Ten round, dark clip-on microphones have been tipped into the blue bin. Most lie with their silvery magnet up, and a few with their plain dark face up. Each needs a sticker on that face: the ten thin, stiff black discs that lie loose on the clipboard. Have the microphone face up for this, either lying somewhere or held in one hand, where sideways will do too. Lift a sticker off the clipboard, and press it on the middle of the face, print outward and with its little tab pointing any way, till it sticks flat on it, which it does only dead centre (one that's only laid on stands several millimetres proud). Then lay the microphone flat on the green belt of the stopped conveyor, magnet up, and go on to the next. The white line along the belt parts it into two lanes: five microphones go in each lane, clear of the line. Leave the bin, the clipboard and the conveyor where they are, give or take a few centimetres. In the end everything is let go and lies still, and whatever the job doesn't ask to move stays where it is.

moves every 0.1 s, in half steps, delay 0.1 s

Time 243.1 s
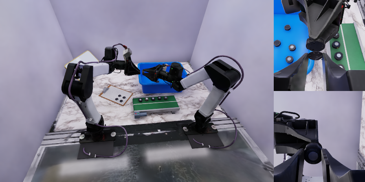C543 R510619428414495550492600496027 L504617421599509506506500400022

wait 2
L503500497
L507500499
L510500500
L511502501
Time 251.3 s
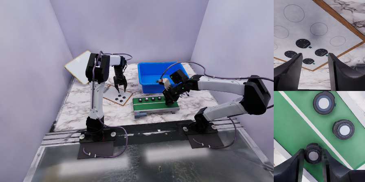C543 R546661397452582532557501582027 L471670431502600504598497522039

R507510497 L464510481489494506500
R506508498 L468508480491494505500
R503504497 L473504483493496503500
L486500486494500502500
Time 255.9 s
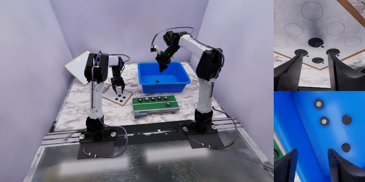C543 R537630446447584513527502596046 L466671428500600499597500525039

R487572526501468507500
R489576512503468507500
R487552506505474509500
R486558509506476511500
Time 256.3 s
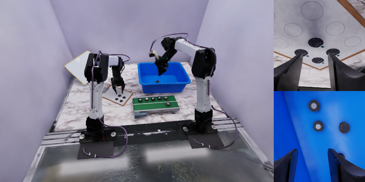C543 R537642450447585505516504599046 L466671428500600499597500525039

R486566511506476511500
R488568507503478510500
R488568507502480509500
R488558507503482510500
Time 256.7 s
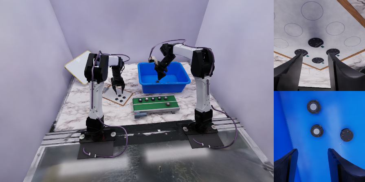C543 R536654451447585501508503600046 L466671428500600499597500525039

R489540506503484510500
R490534503503488510500
R490528503503490510500
R492530499500490510500
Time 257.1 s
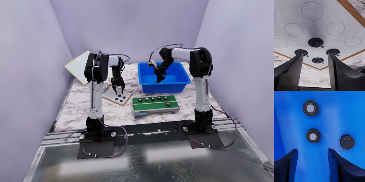C543 R536659451446584500504502600046 L466671428500600499597500525039

R490526498500492510500
R492522499499492508500
R492522496499494508500
R492518496499494508500
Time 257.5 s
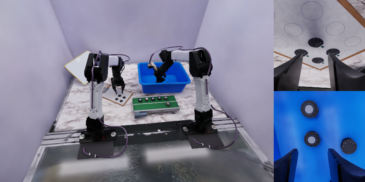C543 R536663452446584501503501600046 L466671428500600499597500525039

R493520495499494508500
R493518495498494507500
R493512495498494507500
R493508495498494507500
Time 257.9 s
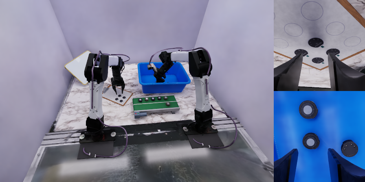C543 R536666452446584501503501600046 L466671428500600499597500525039

R494506492496494508500
R494504492496494508500
R495504491496494508500
R495504491496494508500
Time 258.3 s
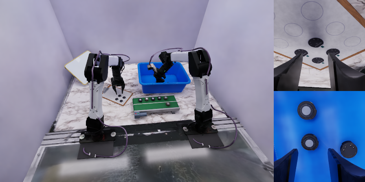C543 R536666452445584501503501600046 L466671428500600499597500525039

R495504491497494505500
R496502495498496504500
R496500495
R497498497
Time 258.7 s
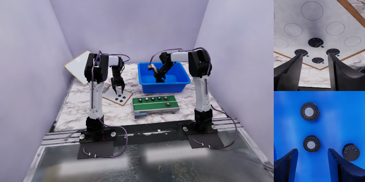C543 R535667451443582499501502600046 L466671428500600499597500525039

hold
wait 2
R499504498 L500504500500496500500
R495510497 L500510500500492500500
R493518495 L500514500500488500500
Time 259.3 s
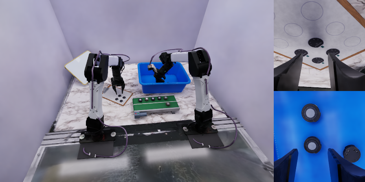C543 R535667451443582498500503600046 L466671429500600500597500525039

R490522498 L499518498498486501500
R494522502 L496528495498486501500
R494520505 L495534491496488501500
R494518505 L494536489496488501500
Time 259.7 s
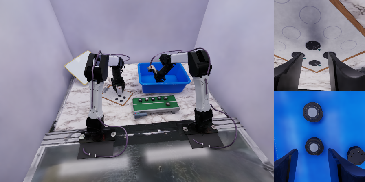C543 R535670450443582498500503600046 L467672430500600502596499529039

R495518504 L495534491496492501500
R495516504 L495534494496494501500
R495512504 L495528491496494501500
R495512504 L495528491496494501500
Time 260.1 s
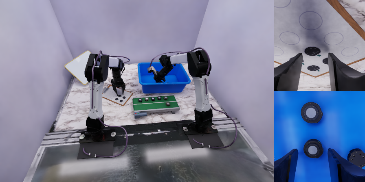C543 R535672450443582498500502600046 L467675430500600502595499531039

R495512504 L494528489496496501500
R496512501 L495524491496496501500
R496510501 L494520489496496501500
R497506500 L494518489494496502500
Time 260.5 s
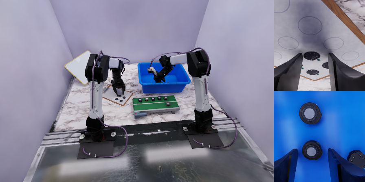C543 R535673450443582499500502600046 L467677430500600502595499531039

R496504501 L493516488494496502500
R496504501 L493516488494496502500
R496504501 L493514488494496502500
R497504500 L494514489494496502500
R497504500 L496514488494498502500
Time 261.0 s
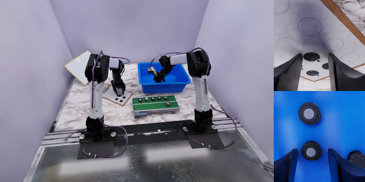C543 R535673451442582499500501600046 L467677430500600502595499532039

L496514488
L496514488
R500500500499500498469 L496514488494500502483
R501498502500500500469 L496514488494500502483
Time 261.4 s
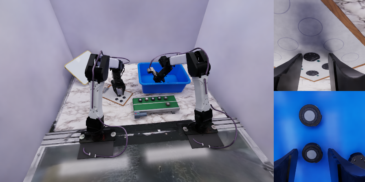C543 R535674450442582499501502600043 L467677430500600502595499532038

R501498502502500499477 L497514490496500501487
R503498503502500499488 L495514491
R503496503502500499488 L495514491
R503496503502500499488 L495514491
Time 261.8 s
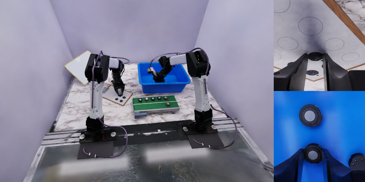C543 R535674450443582498501503600029 L467677429501600502594499533024

R501496502 L495514491
R501496502 L495514491497500503489
L495514491497500503489
L495514491496500501490
R501496502 L495514491497500503491
R501496502 L495514491497500503491
L495514491
L495514491
L495514491
L495514491
L495514491
L495514491
L495514491
L495514491
L495514491
L495514491
L495514491
L494514492
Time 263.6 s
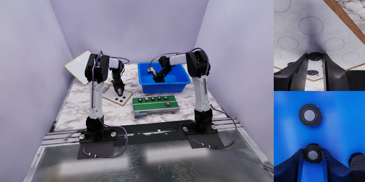C543 R535674450443582499501502600029 L467677429501600502594499533022

L494514492
R500484500 L495498491
R500470500 L495482491
R497442500497504505490 L498452491500506500490
R493418501493508511490 L500422490503510497490
R490406498485514520490 L507406492515520490490
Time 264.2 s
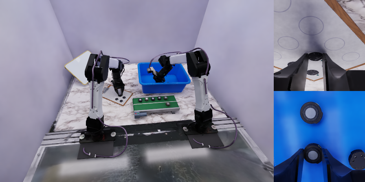C543 R535672450444583498501504600029 L467677428500600500594499533022

R486404489477520529490 L515388503530530483490
R485414479468526536490 L522382511544538475490
R487424477462528539490 L525390508547542472490
R484426477462528541490 L528408509547544472490
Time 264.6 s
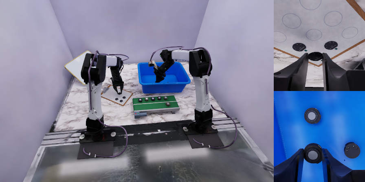C543 R534661451438578497510511599029 L467667426506600507597493524022

R476424480463528543490 L530420512544546472490
R474422480461528544490 L531424513547546472490
R474420480462528546490 L533420515550546470490
R474420480464528545490 L534416516553546470490
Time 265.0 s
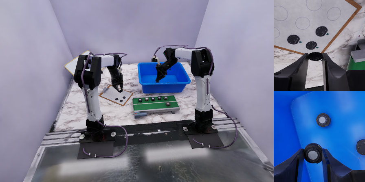C543 R534654450427569495521530593029 L470660424519596519598480505022

R475420482465530546490 L534412519554546469490
R474426480465528546490 L533414522554548469490
R474434480465528546490 L534416519554548469490
R472438481465528546490 L534418516554548469490
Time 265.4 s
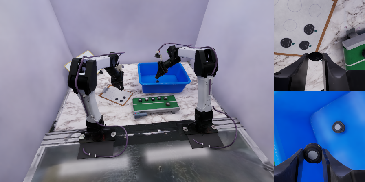C543 R532645448417556497530548583029 L473653423535589529593468483022

R472440481465528546490 L535416515556548470490
R473436483468526546490 L535412515557548469490
R473432486471526547490 L537410514559548468490
R473434486471526547490 L536410512559548468490
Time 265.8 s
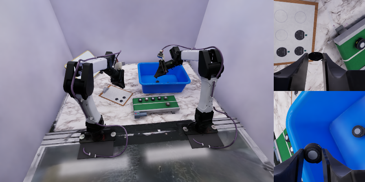C543 R530639444409542503534568565029 L476647423553577536583461460022

R473436486472526545490 L536408509559550468490
R472438484472526545490 L538406508559550468490
R472436484475524546490 L536406507560550467490
R471436480477524544490 L537406504560550467490
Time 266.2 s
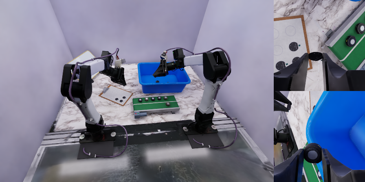C543 R528635442405530512532581549029 L479642423567565537571460442022

R471436477477522544490 L536406499562550468490
R467438472478524543490 L537404498562550468490
R467440472479526540490 L536404497563550467490
R470442473479528540490 L536402494563550467490
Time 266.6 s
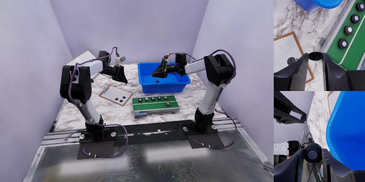C543 R525631437404516522522594528029 L483636422582547532551464422022

R473442476480530539490 L534402491563550467490
R474444477480532539490 L535404489562550468490
R475446476477532539490 L536406487562550468490
R477448478481530536490 L537412488557546469490
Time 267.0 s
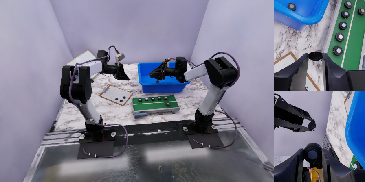C543 R520627432406507533511599511029 L486629422592530524532475409022

R478452479482530535490 L535418489554542472490
R483456485487526531490 L536428491547538475490
R487462490489524527490 L536436491544534478490
R488468494493520523490 L545446489536528481490
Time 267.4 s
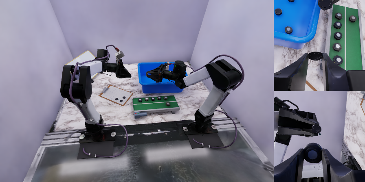C543 R516624429409502542502600500029 L489623422597519516519486403022

R489472496498516520490 L549454491530524486490
R488474494500512516490 L546458491524518488490
R492478493501510514490 L540460496521514491490
R492482493504508512490 L532464495518512491490
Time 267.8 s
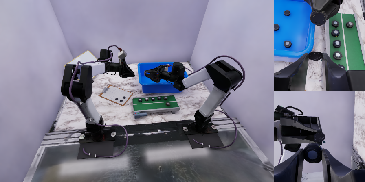C543 R514622428412499548496600494029 L496621421599513509510494401022

R492482493506506511490 L529468497515508493490
R491484495508504509490 L526472497513506494490
R488484494508502507490 L526472497513506497490
R488484494508502507490 L526474500513504497490
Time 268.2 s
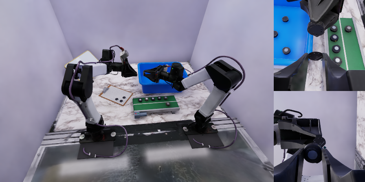C543 R512622428413499550495600494029 L499621421599511507507495400022

R490486498508500507490 L520474502513502497490
R494486499508500507490 L513472503513502497490
R496486501508500507490 L507472502513502497490
R497486503508500507490 L506472501513502497490
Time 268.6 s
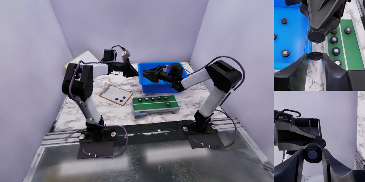C543 R511622427413498550494600494029 L501621421599511506507495400022

R496486501508500507490 L506474501513502497490
R496486501508500507490 L506474501513502497490
R497486500508500507490 L506474501512502498490
R497486500507500505490 L504478499509502498490
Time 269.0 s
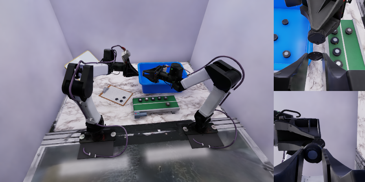C543 R511622427414498550494600494029 L501620421599510506507496400022

R500486500505500503490 L504478499509502498490
R500490500 L501480502509500498490
R500496500 L500480500507500499490
L500484500506500498490
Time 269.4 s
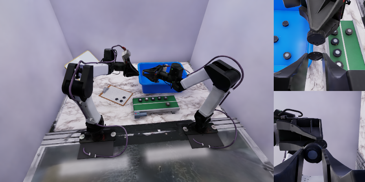C543 R511620427414495550492600497029 L502620421599510506506498400022

L500488500
hold
hold
L499506498
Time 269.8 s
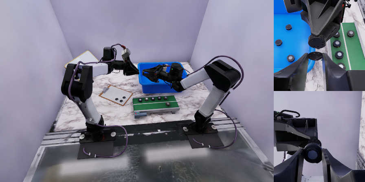C543 R511620427414494550492600497029 L502617421599509506506502400022

L499506498
L499506498
L499506498
L499506498
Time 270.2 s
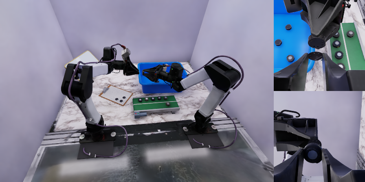C543 R511620427414494550492600497029 L502617421599509506506501400022

L499506498
L499506498
L499506498
L503506497
L506504498
L510504497
L513504497
L512504498
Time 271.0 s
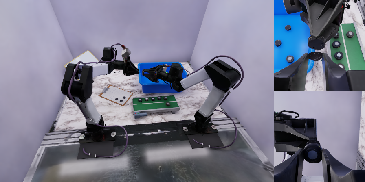C543 R511620427414495550492600497029 L502617421600508506505501400022

L507506502
L503508503
L503508503
L503508503
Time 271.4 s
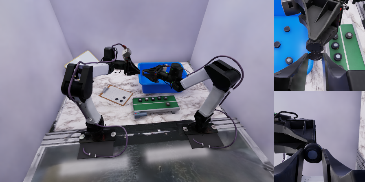C543 R511620427414495550492600497029 L503616421600508505505501400022

L503508503
L503508503
L501508502
L501506502
L500504500
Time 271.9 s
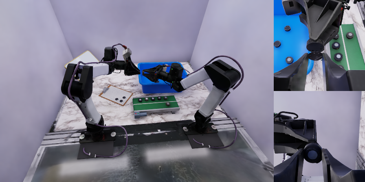C543 R511620427414495550492600497029 L503617421599509506506501400022

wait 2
L504502502
L508504504
L513504503
L513504503
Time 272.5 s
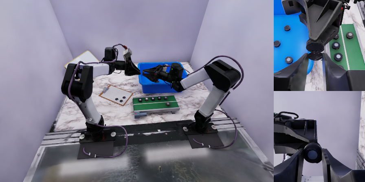C543 R511620427414495550492600497029 L504617421599509506506500400022

L513500503
L511500504
L512500506
L514502504
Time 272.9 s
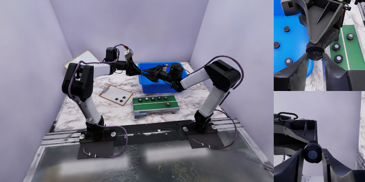C543 R511620427414495550492600497029 L506618421599509506506500400022

L514500504
L514500501
L513500503
L514500501
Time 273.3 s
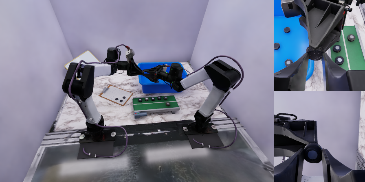C543 R511620428414495551492600496029 L507618422599509507507501400022

L513500500
R500496497 L512500498
R499496496 L512500496
R499496496 L512500496
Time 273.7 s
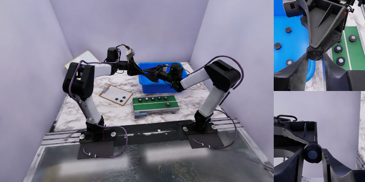C543 R511620428414495552492600496029 L508618422599509508508501400022

R499496496 L512500496
R498496494 L509500495
R497496493 L508498494
R497494493 L508498494
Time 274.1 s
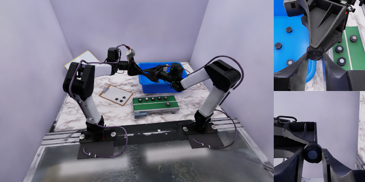C543 R511621429415496552493600496029 L508618423599509508508501400022

R497494493 L507496492
R497494493 L507496492
R497494493 L507496492
R497494493 L507496492
R497494493 L507496492
R497494493 L501496492498504501534
R497494493 L494496492498504501534
R498494494 L490494490500506500529
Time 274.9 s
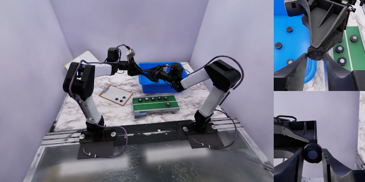C543 R511620427413495550493600497029 L508619423599509509509500400053

R503498503 L487494487500506500500
R512502511 L476490499
R516504513498506501490 L470490501
R519506511 L458488503
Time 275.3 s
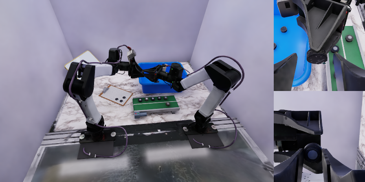C543 R510619426413494548492600498029 L509619421599510505505498400055

R520508509 L452484501
R525516505499502493490 L436488500505500503500
R523524500500498487490 L428490497506500511500
R524534491505494478490 L428498491509502521500
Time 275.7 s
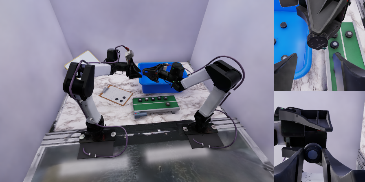C543 R511617427413491549491600501029 L505621421599512505506496400055

R523550484506492469490 L432504489510504528500
R526564479509488457490 L436522482506506536500
R528572475511486450490 L437546479500504541500
R530578470514484445490 L435564480495502548500
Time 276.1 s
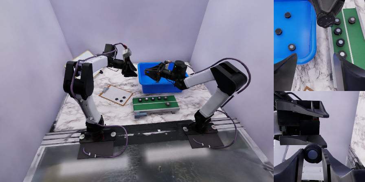C543 R514617424410496544500600509029 L498620422597523504503503400055

R530580470516482443490 L434564479496502549500
R530578470517482442490 L432554483499502550500
R531576472517480442490 L433546484501502548500
R533578468517480442490 L435544486501500548484
